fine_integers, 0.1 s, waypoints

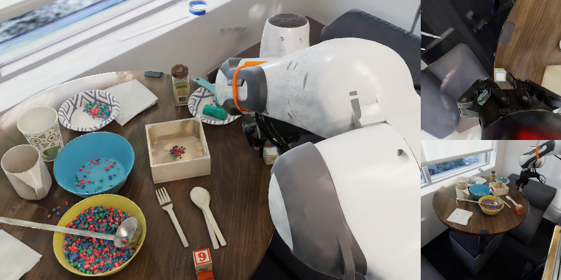R 549 -322 29, -2 1 -100, 53 85 0, 48. Camera 130 184 787, 53 -41 -74, -63 -78 -2
54942,-32221,2926,-8548,-29975,-83,4772

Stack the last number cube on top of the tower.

54937,-32193,2461,-8530,-30249,-54,4797
